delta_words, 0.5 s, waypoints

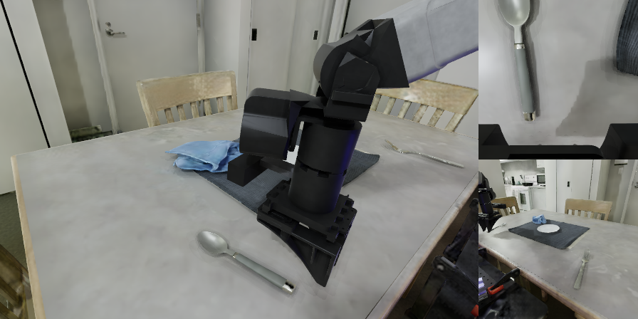R 130 280 233, -4 100 1, 58 2 82, 38. Camera 314, 2 47 88, 100 -5 0

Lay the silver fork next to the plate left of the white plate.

R left 14 up 53 tipaway 1 tipleft 8 close 1
